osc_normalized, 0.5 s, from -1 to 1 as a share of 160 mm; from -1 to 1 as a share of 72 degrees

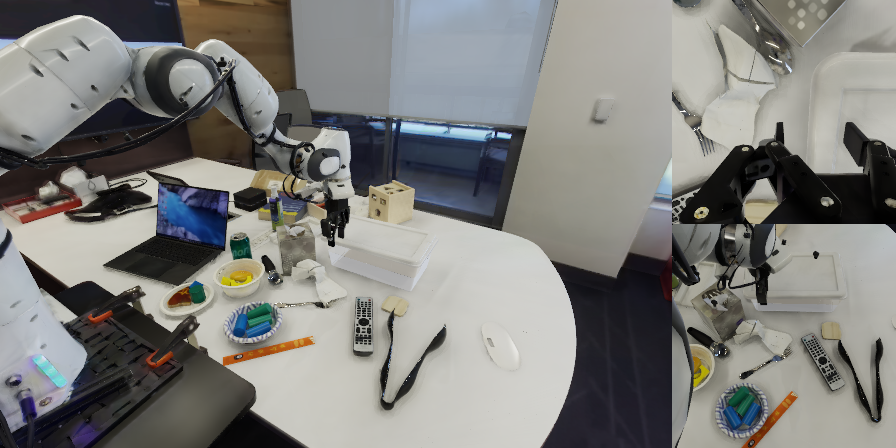R 717 -135 128, -1 1 -100, 100 2 -1, 57. Camera -49 -614 642, 76 47 -45, 52 -85 -2

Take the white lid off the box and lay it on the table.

[-0.003, -0.003, -0.003, 0.000, 0.000, 0.000, -0.31]
